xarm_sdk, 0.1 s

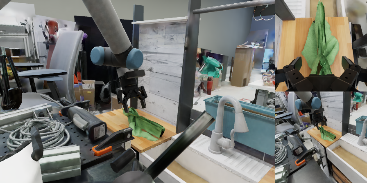R 586 192 194, 1 -45 -89, -100 -4 1, 85. Camera 138 -472 505, 55 79 -28, 82 -57 0
arm.set_servo_cartesian([585.9, 192.2, 193.7, 179.6, -27.0, -87.7])
arm.set_gripper_position(847)

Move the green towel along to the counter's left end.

arm.set_servo_cartesian([586.0, 192.9, 190.7, 179.6, -26.9, -88.1])
arm.set_gripper_position(850)
